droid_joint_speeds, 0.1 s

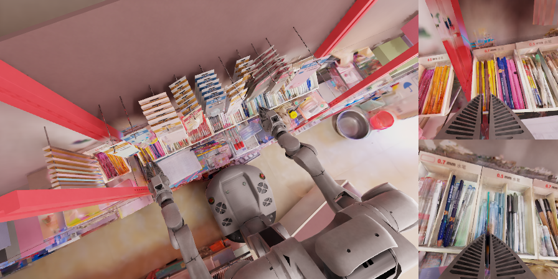R joints -73 -12 -10 -133 8 -56 -21, 511 -243 295, 80 -15 -58, -1 -97 23, 5. L joints 91 21 -20 -122 -18 20 -1, 478 443 325, 90 13 -41, 6 -98 -18, 13. Camera 251 209 1310, 21 -10 -97, -41 -91 0

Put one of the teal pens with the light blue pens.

[-0.23, 0.12, -0.11, 0.17, -0.16, 0.83, -0.27, 1.00, 0.00, 0.00, 0.00, 0.00, 0.00, 0.00, 0.00, 0.90]
